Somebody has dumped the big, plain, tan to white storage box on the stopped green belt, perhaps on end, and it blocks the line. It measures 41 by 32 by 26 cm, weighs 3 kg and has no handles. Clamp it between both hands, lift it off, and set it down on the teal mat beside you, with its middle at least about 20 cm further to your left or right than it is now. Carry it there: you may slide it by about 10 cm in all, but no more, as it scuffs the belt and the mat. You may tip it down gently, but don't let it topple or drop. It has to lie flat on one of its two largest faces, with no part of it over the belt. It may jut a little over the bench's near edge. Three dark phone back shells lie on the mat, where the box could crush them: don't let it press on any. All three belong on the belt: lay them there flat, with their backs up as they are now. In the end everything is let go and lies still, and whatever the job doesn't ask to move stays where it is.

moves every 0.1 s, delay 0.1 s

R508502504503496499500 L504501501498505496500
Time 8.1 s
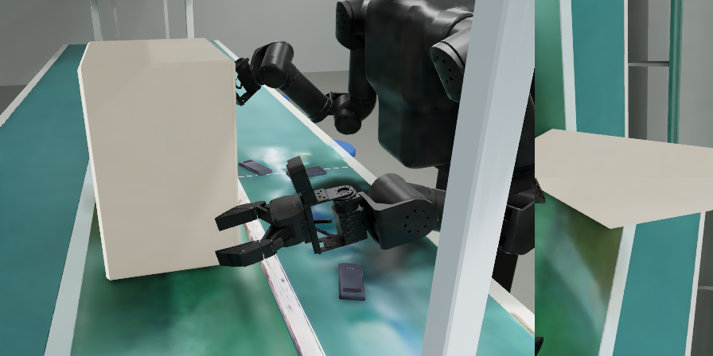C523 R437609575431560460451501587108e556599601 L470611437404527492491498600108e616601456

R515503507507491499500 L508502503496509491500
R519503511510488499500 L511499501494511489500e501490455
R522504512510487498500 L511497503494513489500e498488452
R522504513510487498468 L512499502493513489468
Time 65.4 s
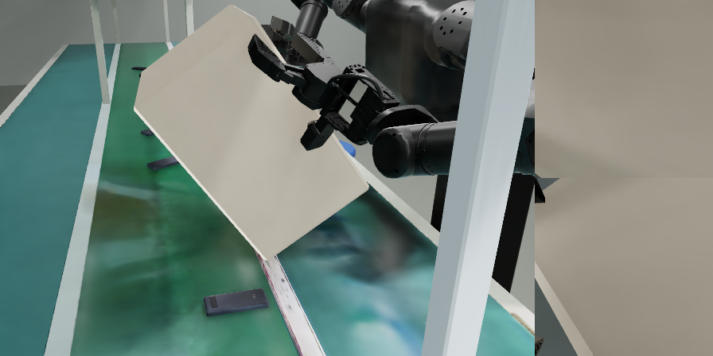C523 R484525536457460419589497454108e545515651 L495526482439451562431494427109e597539389

R483499484502495494500 L477499507500504494500
R484500483502495494500 L477501507500504494500
R484501483502495495500 L478502508500504494500
R484502483502495494500 L478502508500504494500
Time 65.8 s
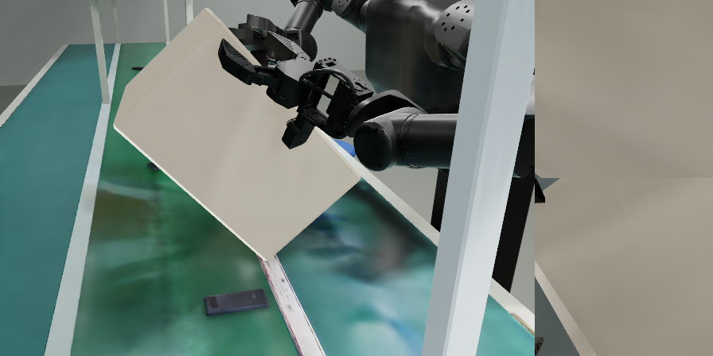C523 R470526534452467419587487453108e542517650 L482527479434457561431503427109e592542390

R484502482502494494500 L478503509500505494500
R485503482501494494500 L478504510500505493500
R485503482501494494500 L479504510501505493500
R486504481501494494500 L480505511501505494500
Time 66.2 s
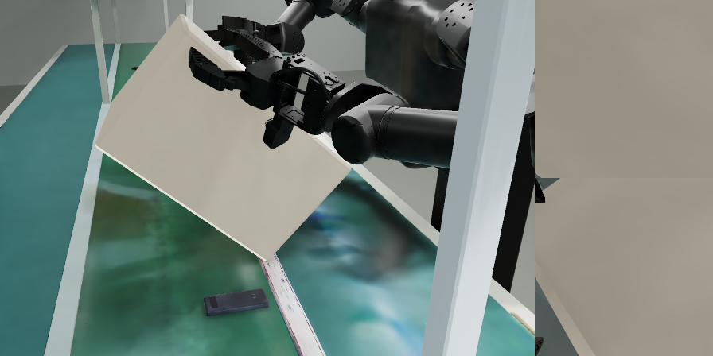C523 R457529531448474418586478453108e538522649 L469529477429464560432513428109e586545390

R486505481501495494500 L479506512501505494500
R486506481501495493500 L479507512501505493500
R486506481500494493500 L480507513501505493500
R486507480500494493500 L481508514501506493500e479515507
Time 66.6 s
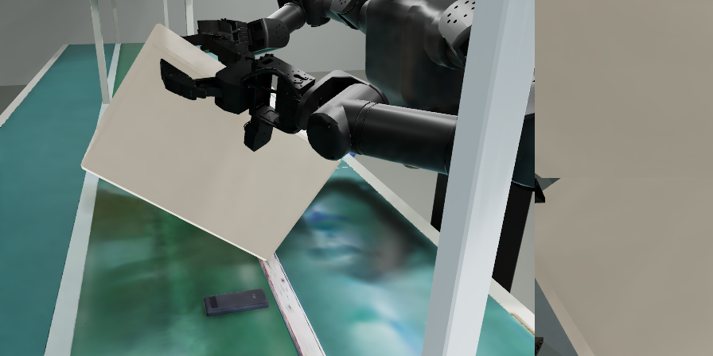C523 R445533529446483418582470452108e533528648 L456533475425471559434522428109e579549392

R486507480500494493500 L481508514502506493500e478515509
R487507479500494493500 L481508515503506494500
R488508479499494493500 L481509516502506494500
R488508478499494493500 L482509517502506493500
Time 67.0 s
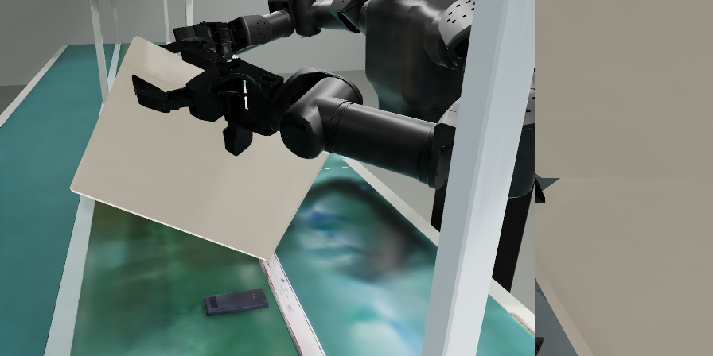C523 R432539526444491417578461451108e526536644 L444539473422479559438531428109e572553394

R489508477499494493500e481526483 L482508517502506493500
R489507477499494493500e480525481 L483508518503507494500
R490506477498494493500 L483507519503507494500
R490506476498494493500 L483508520503506494500
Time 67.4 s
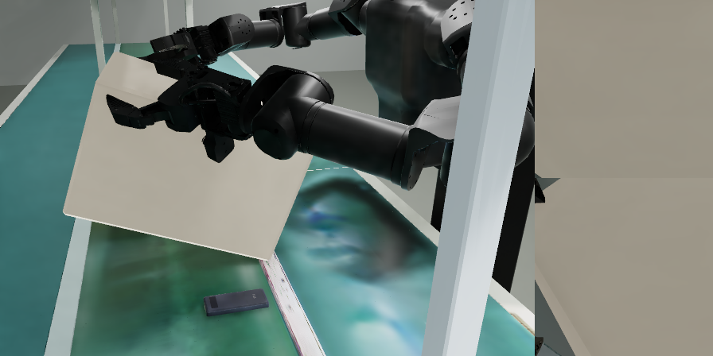C523 R421547524444500417574454450108e519544638 L433546470420488559442540429109e563554397

R490506476497494492500 L483507520503506494500
R491506475497494492500 L483507521504507495500
R491506474497494493500 L483507521504507495500
R492505474497494493500 L483507521504506494500
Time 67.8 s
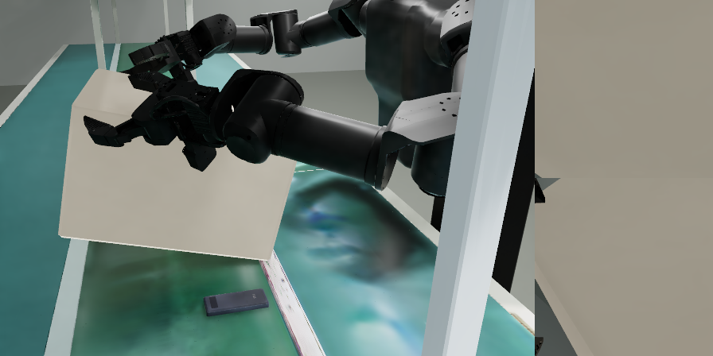C523 R411555522444509418567446449108e512548630 L422555469419496559447547430109e555555402

R492504473496493493500 L484506522504506494500
R493503473496493494500 L485505522504506495500
R494502472496494495500 L486504523505506496500
R497499473496494495500 L488501524505506497500
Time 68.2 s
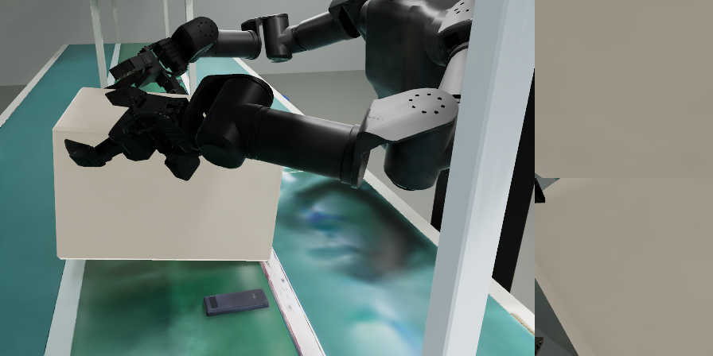C523 R402565521446516418561440448108e505550622 L413564467419504558453555431109e547555407

R498497473496494496500 L489499524505506497500
R501493473495494497500 L492495525504507498500
R502491473495494497500 L494493525504506499500
R505487473494494498500 L496490526504506500500
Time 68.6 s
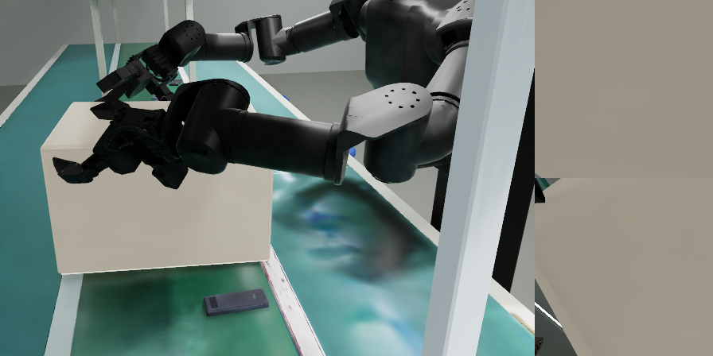C523 R396572520447522418556436447108e501551615 L407571466420509559457559432109e541554411

R506485473494494499500 L497488526504506501500
R509482474494494501500 L499484527504506502500
R511480474495494501500 L501483527504506502500
R512485476495494501500 L504488525503506501500
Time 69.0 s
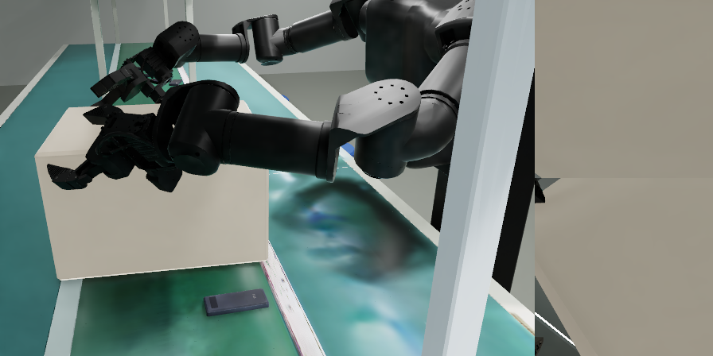C523 R393574519447524418554435446108e499550612 L405573465420511559459561432109e539554413

R513489478496494500500 L505492524503505501500
R513489478496495500500 L505492524503505501500
R511490480496496500500 L504493521502504501500
R510492483497496500500 L504494519502504501500
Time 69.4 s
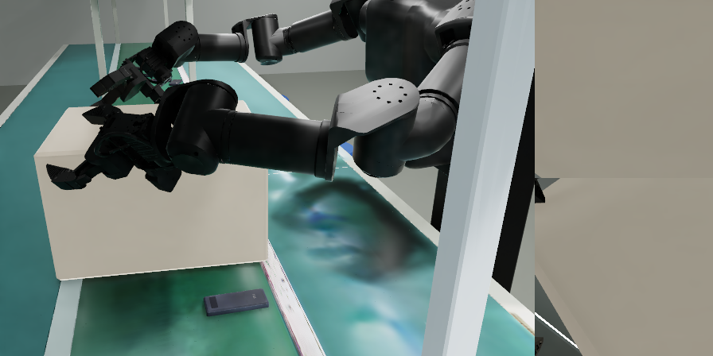C523 R393574519448524418554434447108e498550612 L405573465420511559459561433109e538553414

R509493484497496501500 L503495516502504501500
R508494486498497501500 L503496514501503501500
R506495488498497500500 L502498512
R506496489498497500500 L502498511
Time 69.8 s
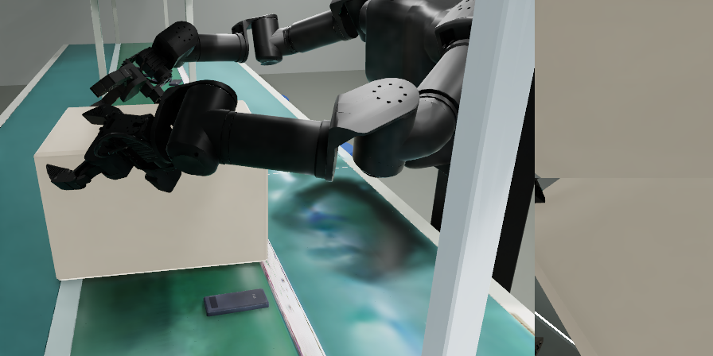C523 R393574519448524418554435447108e498550612 L405573465420510559458561433109e538553414

R506495489498497500500 L502498511
R506495489 L502498511
R506495489 L502498511
R506495489 L502498511
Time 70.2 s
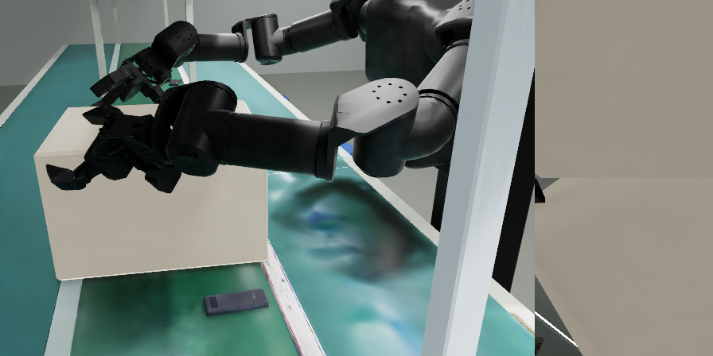C523 R393574519448524418554434447108e498550612 L405573465420510560458561433109e538553414

R506495489 L502498511
R506495489 L502498511
R506495489 L502498511
R506495489 L502498511
R503496493499499501500 L501499506500501500500
R500497498 L499500500500499500500
R498497506499500501500 L500500492
R496498514 L502500484
R502497515 L499495480496502499500
R508497512 L495488481492503499500
